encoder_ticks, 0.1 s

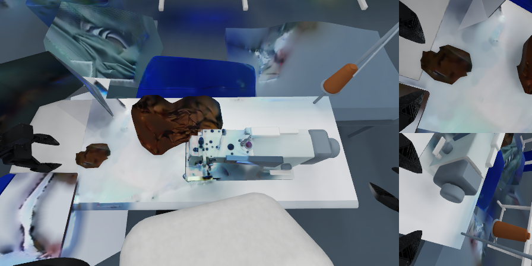R joints 18 -23 -66 -110 6 26 96, 275 -557 234, 71 37 -60, 50 -87 5, 92. L joints 27 63 31 -90 -2 7 -83, 333 548 143, 15 -32 -94, -94 -35 -3, 78. Camera 158 13 867, 36 1 -93, 3 -100 0
2253,1787,1299,798,2113,2346,3139,92,2350,2770,2403,1028,2021,2125,1106,78

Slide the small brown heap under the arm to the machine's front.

2253,1787,1299,798,2113,2346,3139,92,2212,2863,2174,1176,2039,2000,1158,75
